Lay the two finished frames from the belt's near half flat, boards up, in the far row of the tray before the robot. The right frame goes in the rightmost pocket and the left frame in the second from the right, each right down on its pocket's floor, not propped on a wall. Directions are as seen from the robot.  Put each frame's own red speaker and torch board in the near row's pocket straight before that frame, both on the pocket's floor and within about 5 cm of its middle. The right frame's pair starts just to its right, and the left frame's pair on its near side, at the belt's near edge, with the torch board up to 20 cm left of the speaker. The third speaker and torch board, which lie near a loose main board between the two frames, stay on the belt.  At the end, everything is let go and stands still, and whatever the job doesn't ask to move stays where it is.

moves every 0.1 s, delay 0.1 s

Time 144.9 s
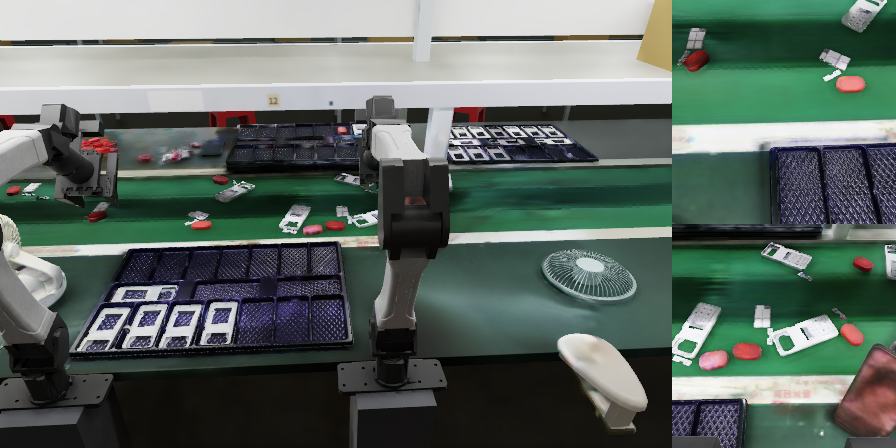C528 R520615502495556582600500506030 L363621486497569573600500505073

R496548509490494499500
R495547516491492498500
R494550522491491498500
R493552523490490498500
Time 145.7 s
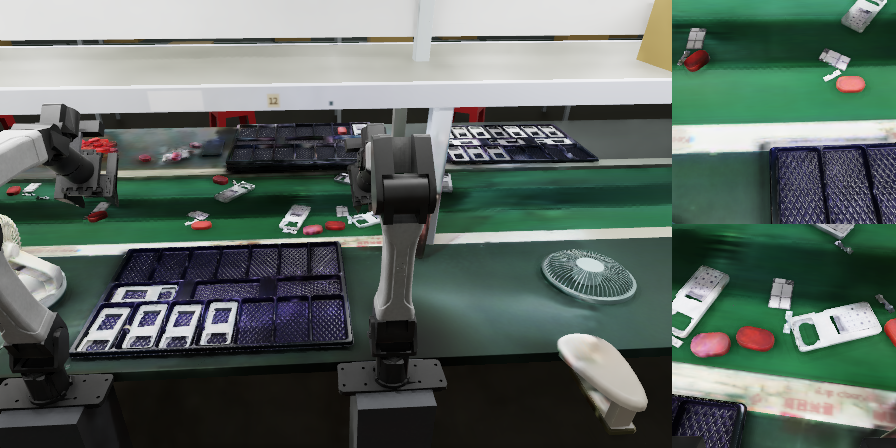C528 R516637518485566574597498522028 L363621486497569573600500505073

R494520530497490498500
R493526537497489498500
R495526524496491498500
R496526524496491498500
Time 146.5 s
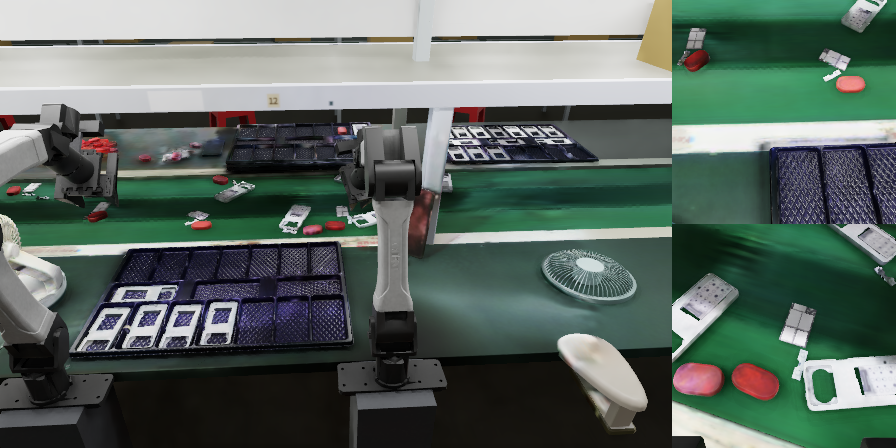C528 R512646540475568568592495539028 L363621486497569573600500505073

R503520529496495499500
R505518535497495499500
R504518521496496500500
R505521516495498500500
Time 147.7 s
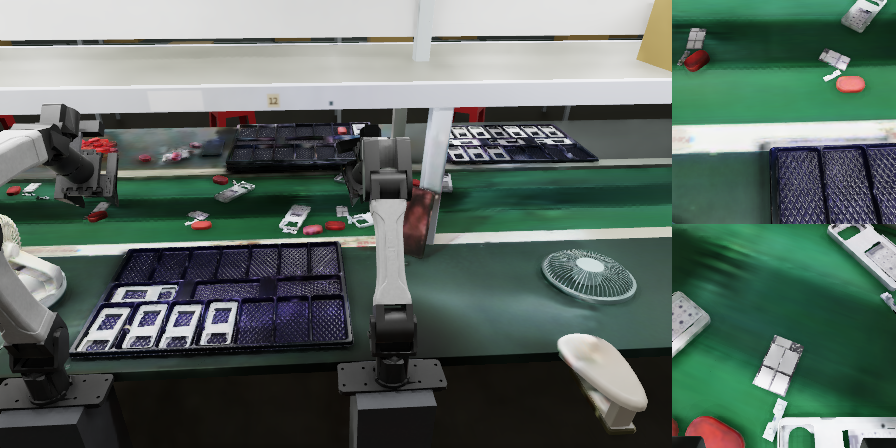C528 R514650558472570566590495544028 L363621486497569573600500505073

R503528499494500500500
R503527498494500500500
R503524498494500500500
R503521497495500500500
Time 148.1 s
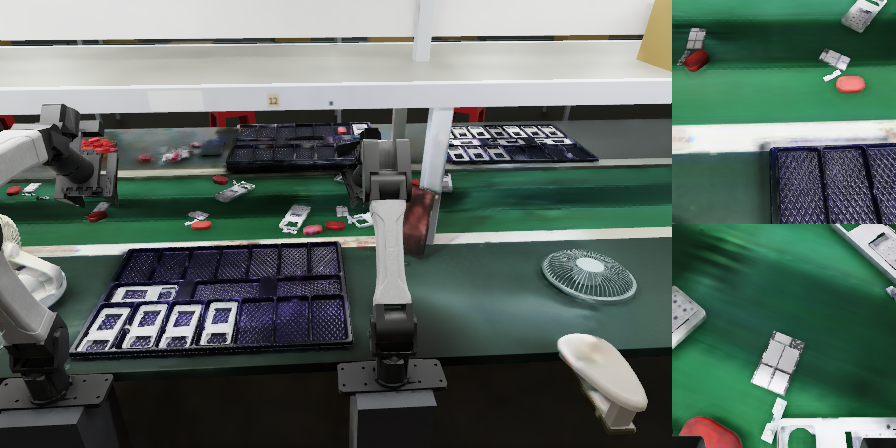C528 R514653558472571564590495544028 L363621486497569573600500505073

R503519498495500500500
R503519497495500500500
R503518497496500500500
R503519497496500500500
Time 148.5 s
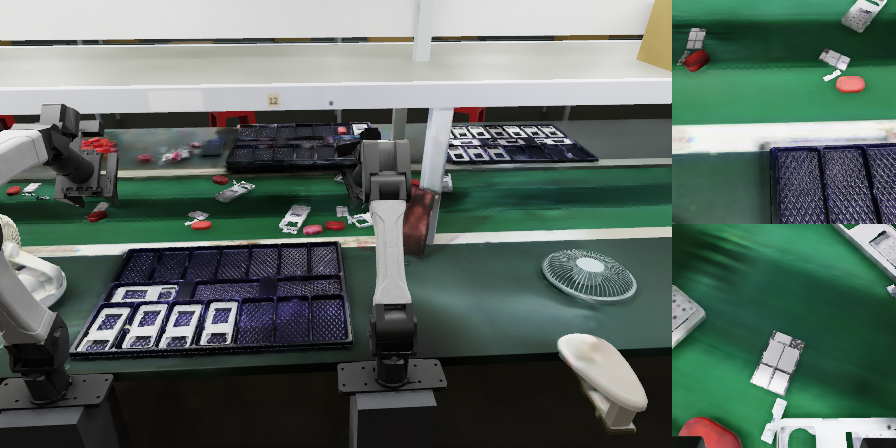C528 R514653558472572564590496544028 L363621486497569573600500505073

R503518497496500500500
R502514497497500500500
R501508497
R500502498
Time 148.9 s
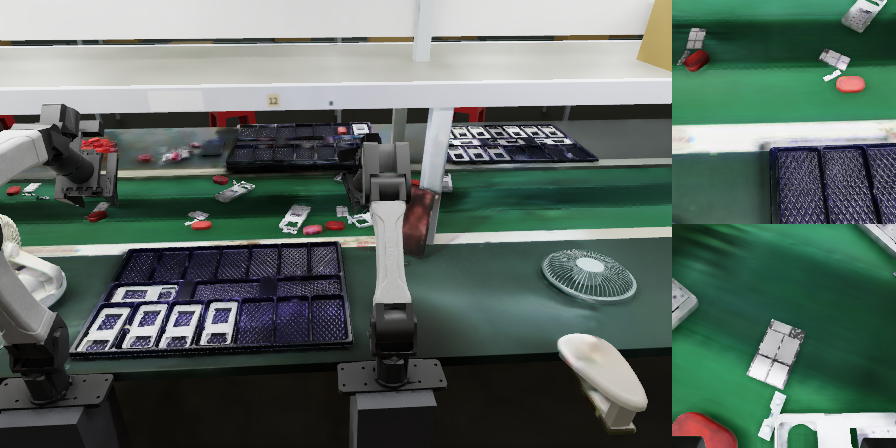C528 R515657558473573562590497543028 L363621486497569573600500505073

R500501498
R500501498
R500501498
R500501498
R500501498
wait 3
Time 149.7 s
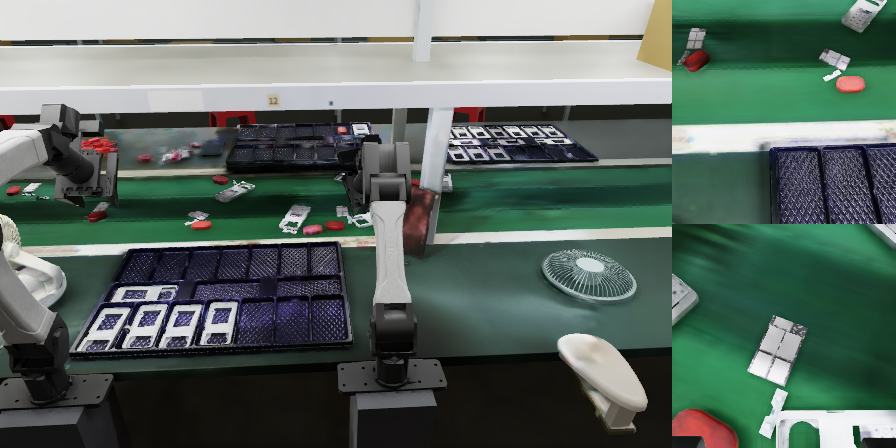C528 R515658557472574561590497544028 L363621486497569573600500505073

R500498500
R500498500
R500497501
R500496501
R500496501
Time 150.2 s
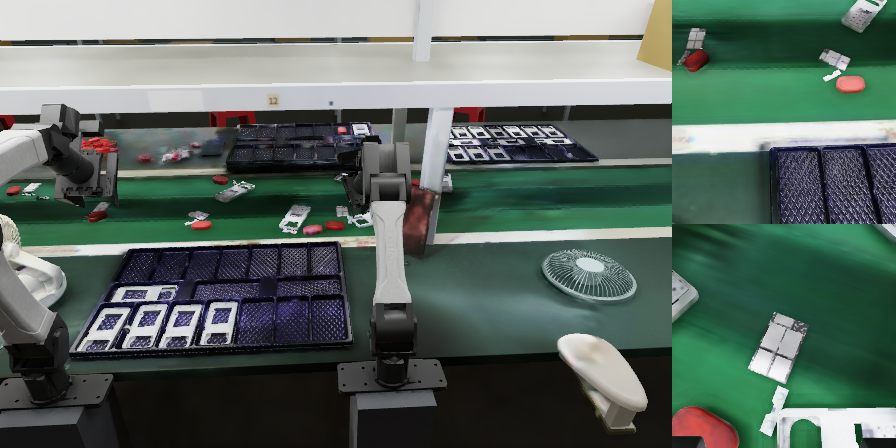C528 R515659557472574561590497544028 L363621486497569573600500505073

R500496501
R500496501
R496500503499499500500
R492505505
R492509505498499500500
R493514506
R495519504497499500500
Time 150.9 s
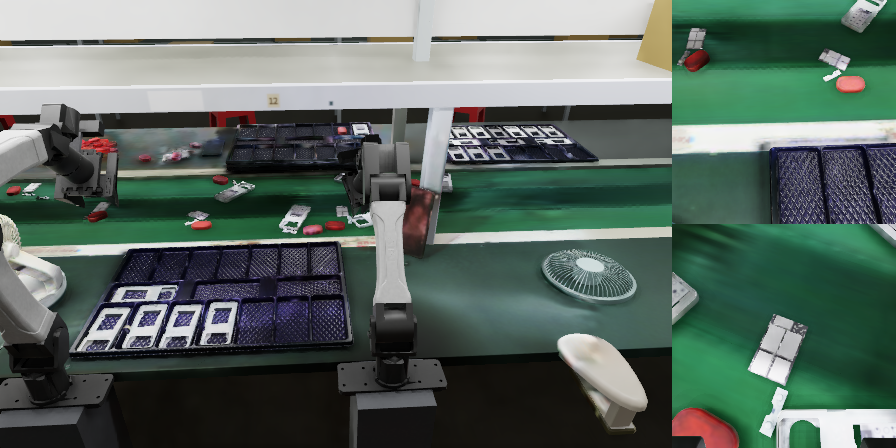C528 R515659558472574561590498544028 L363621486497569573600500505073

R495520502496499500500
R495516503497499500500
R495513503
R495512504498499500500
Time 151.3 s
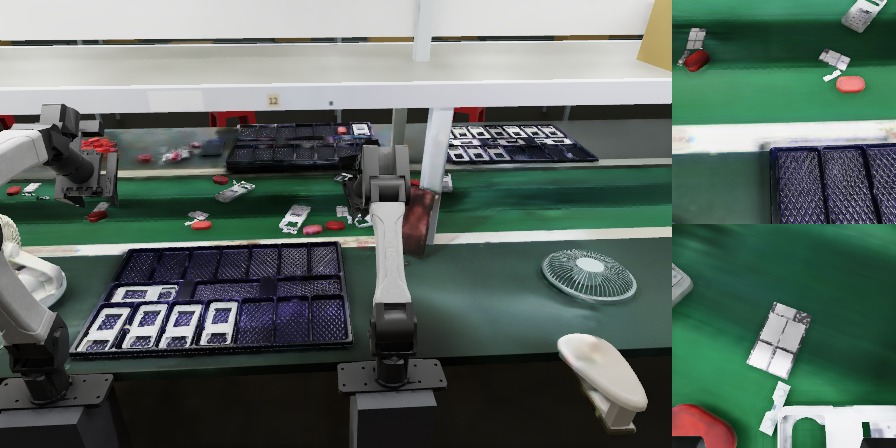C528 R515663557472576558590499544028 L363621486497569573600500505073

R495514503
R495515504
R495513503
R495511503
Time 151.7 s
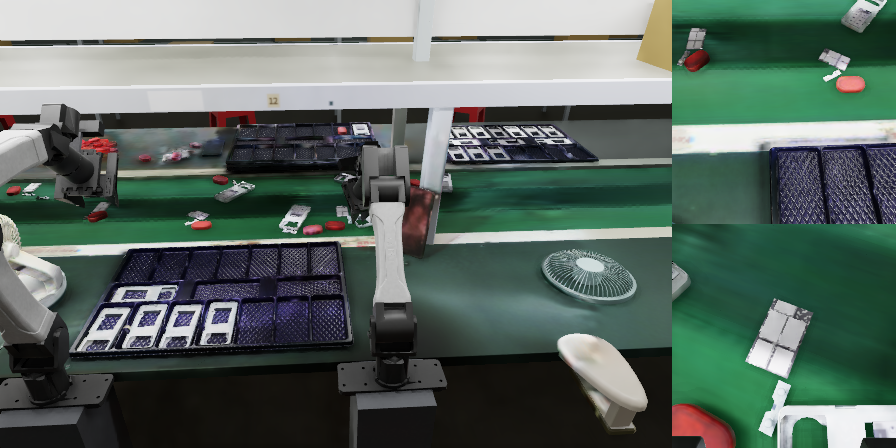C528 R515664557472577558590499544028 L363621486497569573600500505073

R495510503
R495510503
R495510503
R496508503
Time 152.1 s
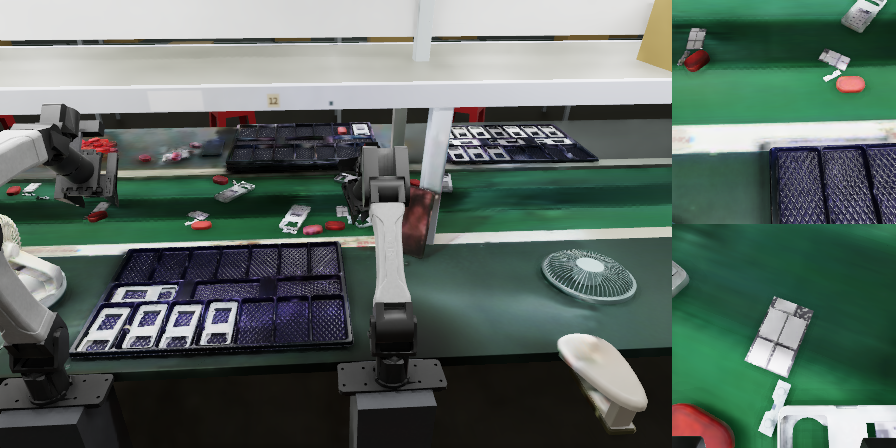C528 R515666557472577557590500544028 L363621486497569573600500505073

R496503503
R497501502
R497500501
R497499500
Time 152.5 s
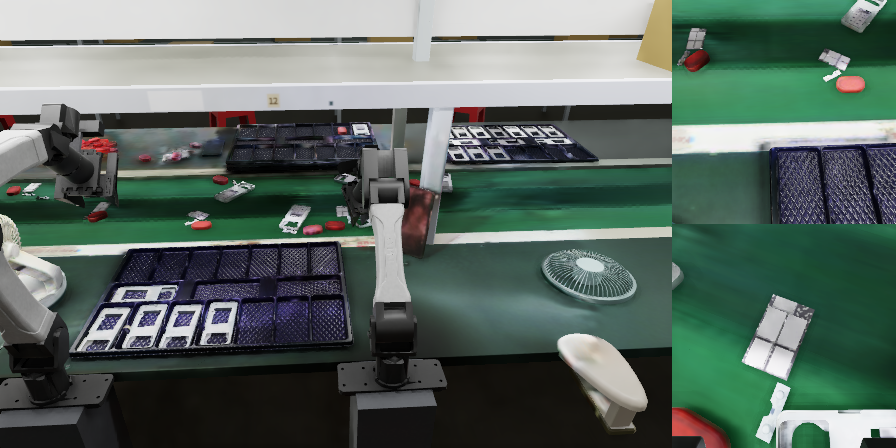C528 R515667558472577557590500544028 L363621486497569573600500505073

R497499500
R498499500
hold
hold
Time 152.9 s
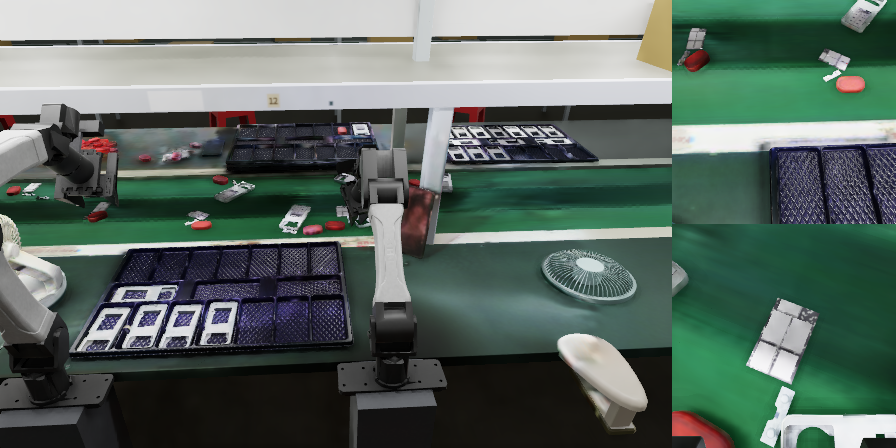C528 R514666558472577557589500545028 L363621486497569573600500505073

hold
R501500499499501500472
R501500500499501500472
R501500500500501500487
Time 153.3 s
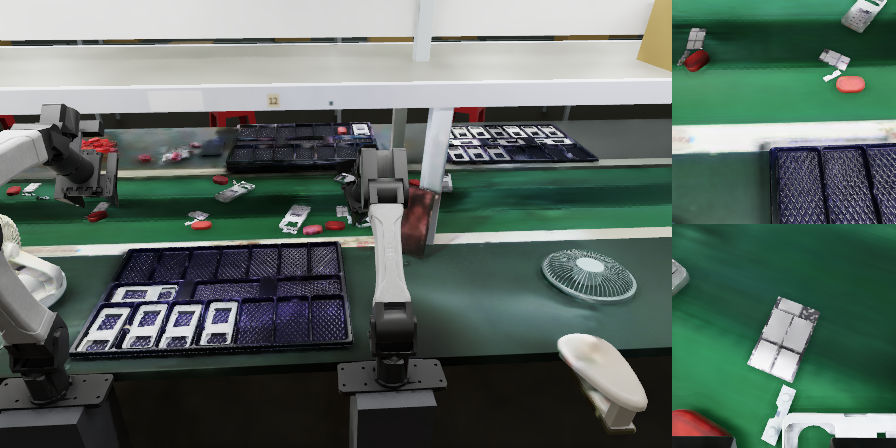C528 R514666558472577557589500545002 L363621486497569573600500505073

hold
hold
hold
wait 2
R501501498
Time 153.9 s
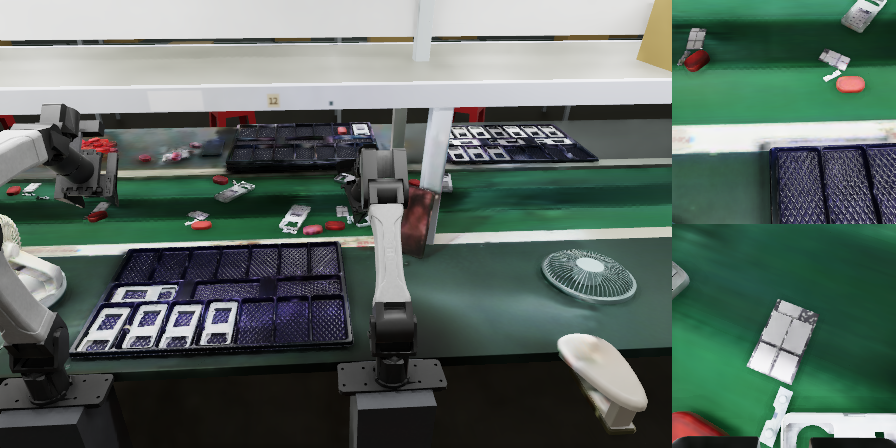C528 R514666558472577557589500545002 L363621486497568573600500505073

R501502498
R501502498
R501502498
R501501498
R501501498
hold
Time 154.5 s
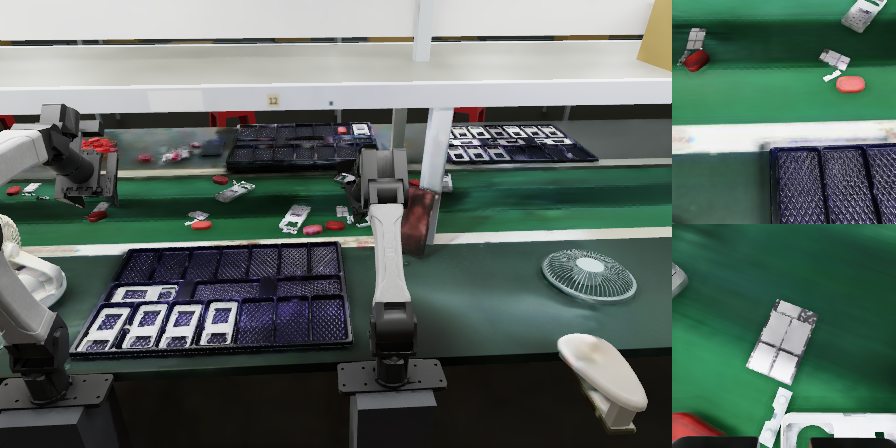C528 R514666558472577557590500544002 L363621486497568573600500505073

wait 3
R500492500501500500498
R500484501503500500498
R500471502505500500498
R500457503508500500498
R499444496510496501498
R497432489512491501498
R492437479511484501498
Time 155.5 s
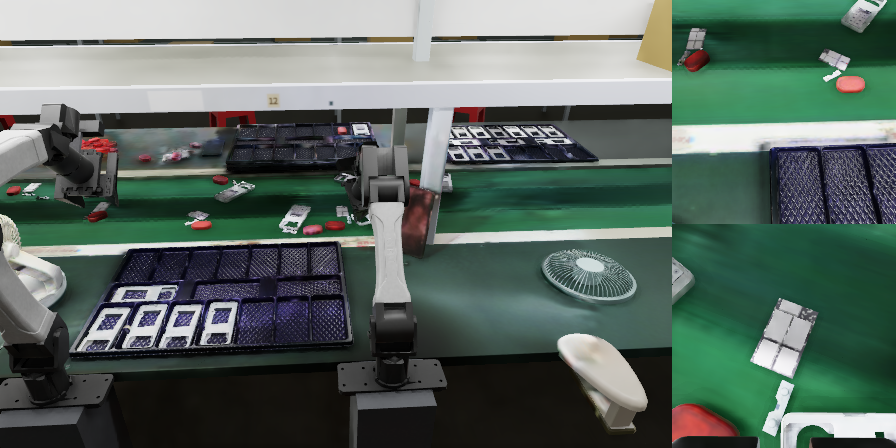C528 R513658554471575559588498547002 L363621486497568573600500505073

R487448471509478501498
R488466478507481501498
R486478475505479501498
R484484470503476500498
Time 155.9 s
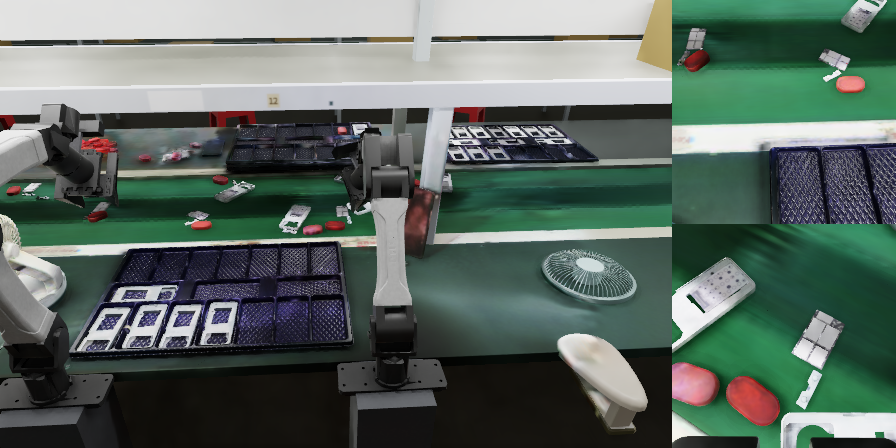C528 R511651546462574555581498559002 L363621486497568573600500505073

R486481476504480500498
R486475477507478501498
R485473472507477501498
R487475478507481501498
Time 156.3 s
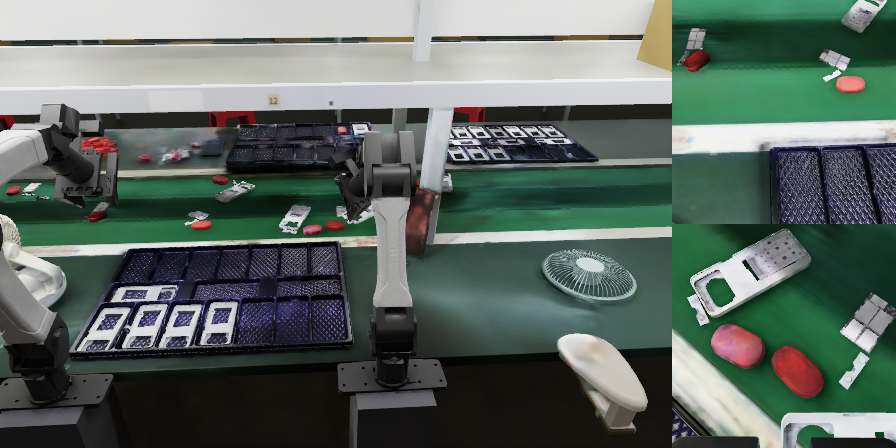C528 R509652535453577543569501573002 L363621486497568573600500505073

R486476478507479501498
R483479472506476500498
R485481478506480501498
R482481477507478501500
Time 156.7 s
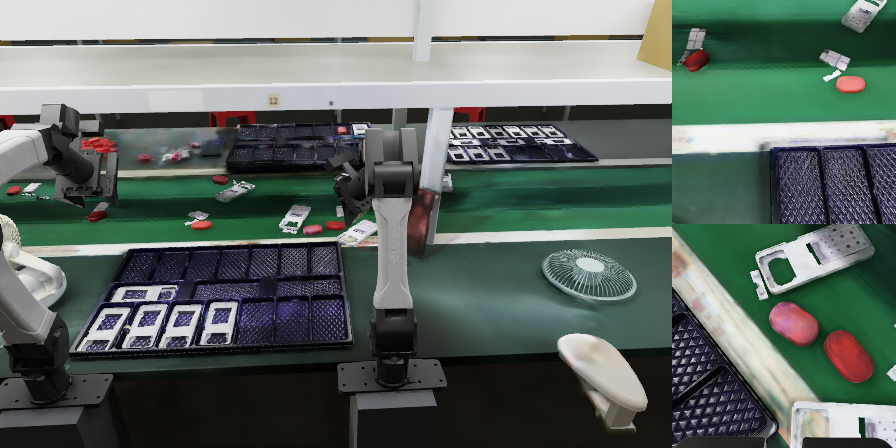C528 R507651526446577534555502584000 L363621486497568573600500505073

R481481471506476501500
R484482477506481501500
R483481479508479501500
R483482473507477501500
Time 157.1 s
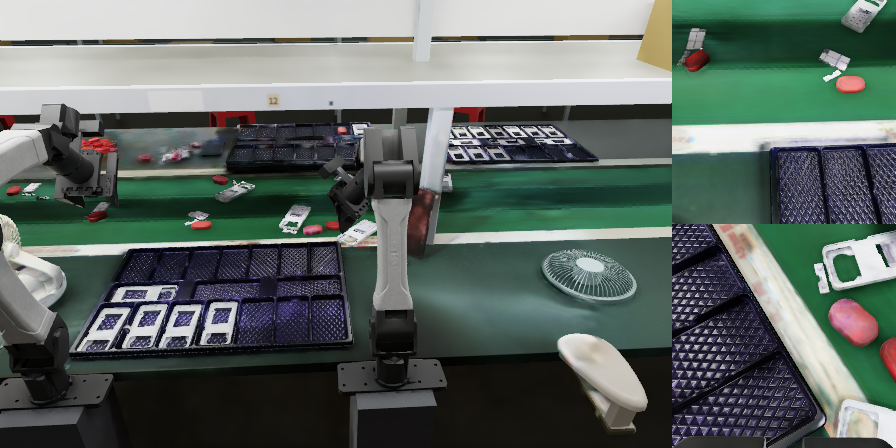C528 R504650517442578523540503592000 L363621486497568573600500505073

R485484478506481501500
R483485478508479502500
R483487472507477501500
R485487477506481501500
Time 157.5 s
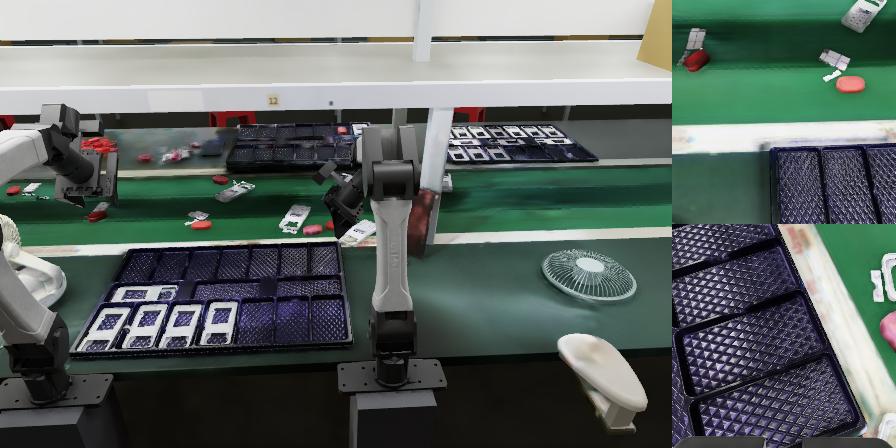C528 R501650506440579510522505597000 L363621486497568573600500505073

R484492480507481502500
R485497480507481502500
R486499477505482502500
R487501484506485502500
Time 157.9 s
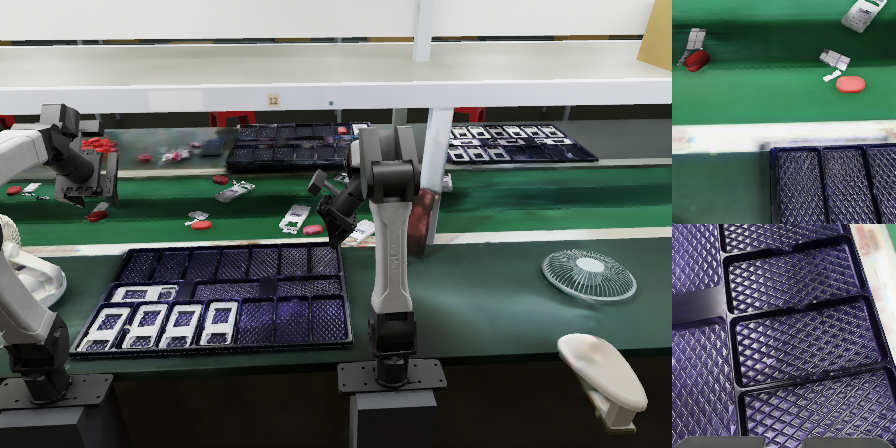C528 R498653498440580499506505600000 L363621486497568573600500505073

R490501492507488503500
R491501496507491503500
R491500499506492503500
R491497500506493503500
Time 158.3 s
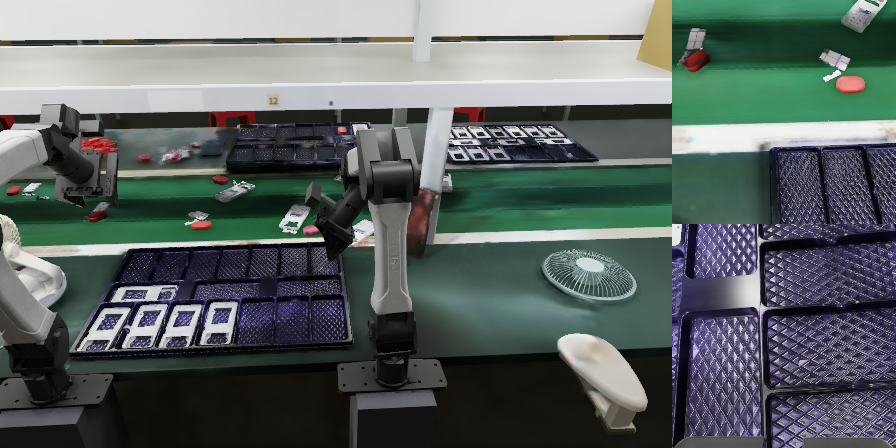C528 R497658494440580494497505600000 L363621486497568573600500505073

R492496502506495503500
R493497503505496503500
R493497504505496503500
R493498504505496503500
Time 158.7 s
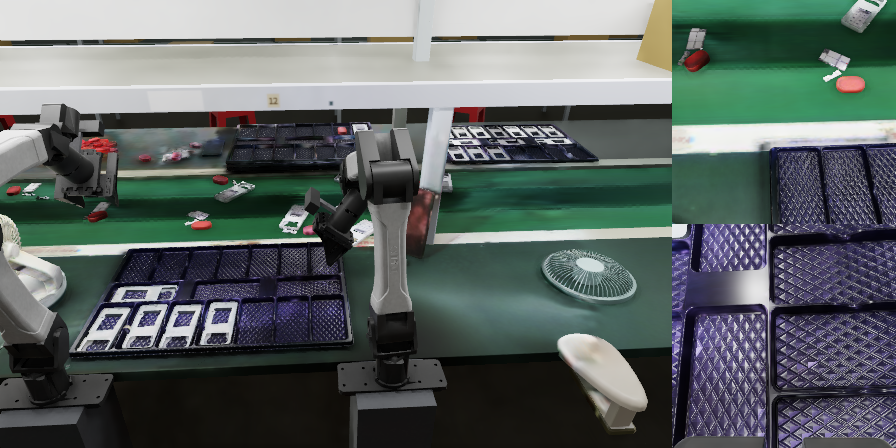C528 R497659493440580494495504600000 L363621486497568573600500505073

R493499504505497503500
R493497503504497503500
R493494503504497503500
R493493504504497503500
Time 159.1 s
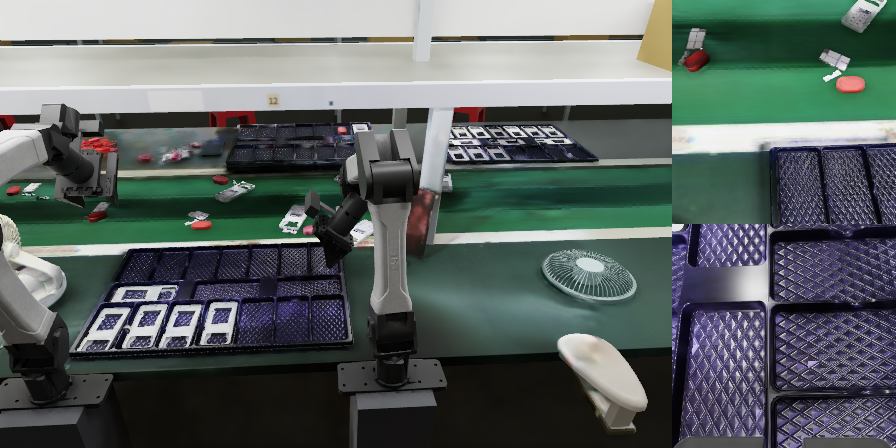C528 R497661493440580495495503600000 L363621486497568573600500505073

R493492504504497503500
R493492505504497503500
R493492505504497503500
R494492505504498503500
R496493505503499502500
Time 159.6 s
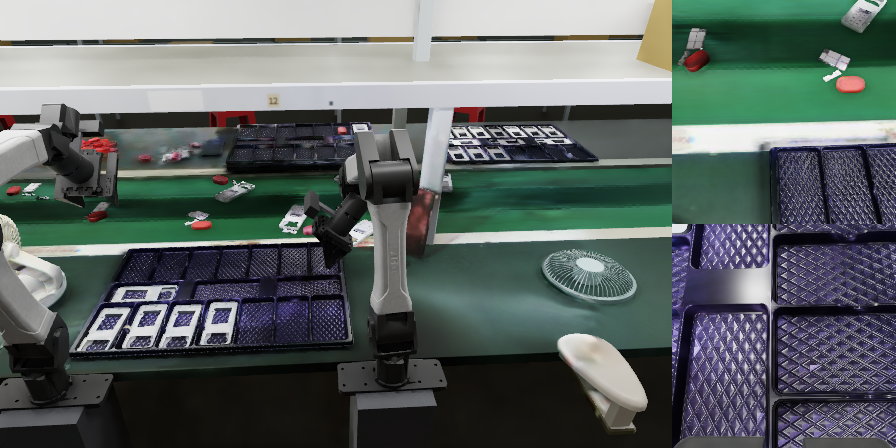C528 R495661493439579494493502600000 L363621486497568573600500505073

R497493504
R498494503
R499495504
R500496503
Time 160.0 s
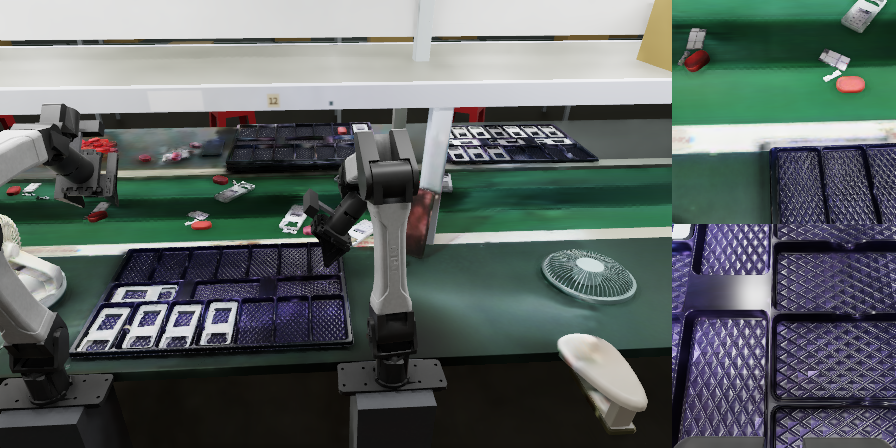C528 R495660493438579495493501600000 L363621486497568573600500505073

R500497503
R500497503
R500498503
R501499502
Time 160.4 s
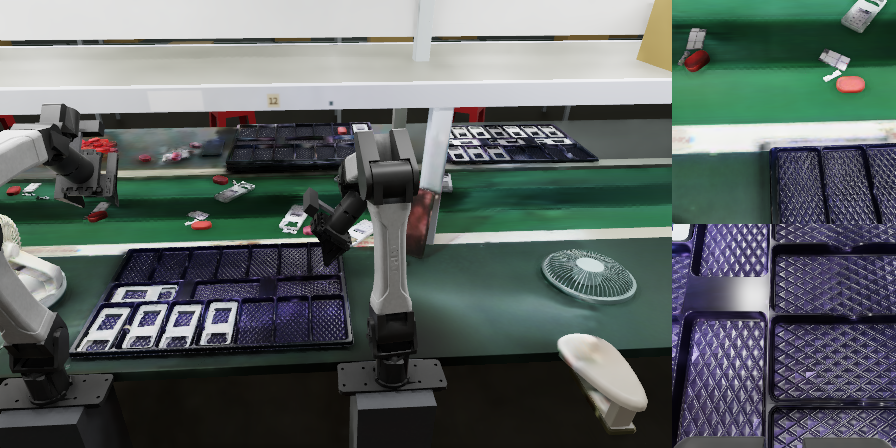C528 R495659494438579496493500600000 L363621486497568573600500505073

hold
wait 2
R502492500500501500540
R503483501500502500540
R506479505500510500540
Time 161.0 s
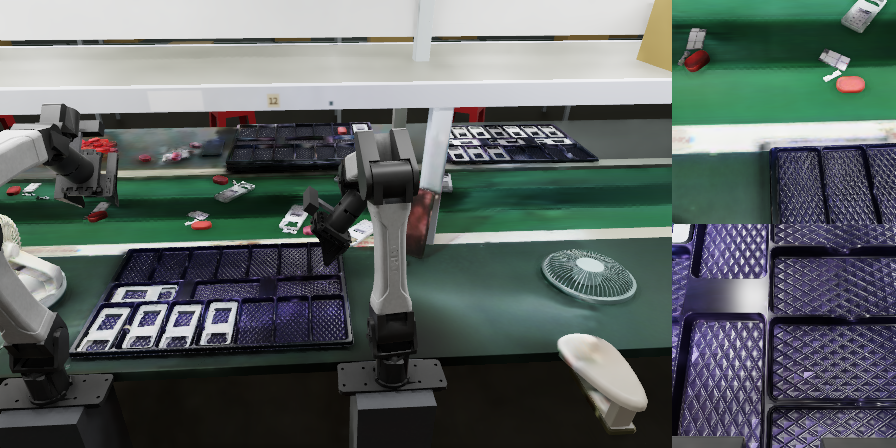C528 R495657494438579495493501600030 L363621486497568573600500505073

R509478511501518500540
R512485511499524500526
R515492511497528500513
R518499508495530499500
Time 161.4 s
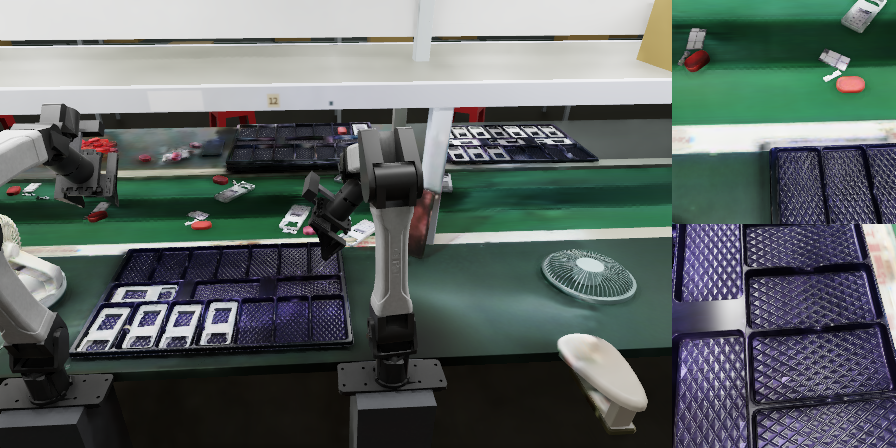C528 R495649499437577510509494599075 L363621486497568573600500505073

R519506502493531499500
R520512498490531499500
R521515497490532500500
R522516499490532500500
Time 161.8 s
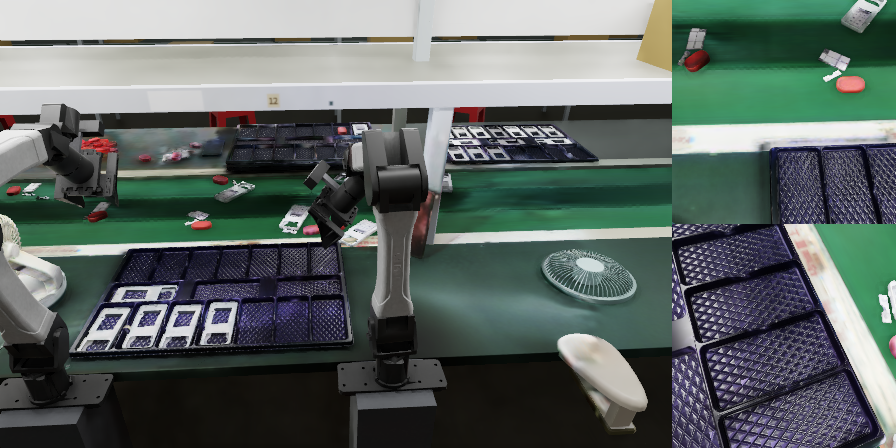C528 R498647503440575528535493593073 L363621486497568573600500505073

R522516498490532500500
R521516499491532500500
R521516499492533500500
R521516499492533500500
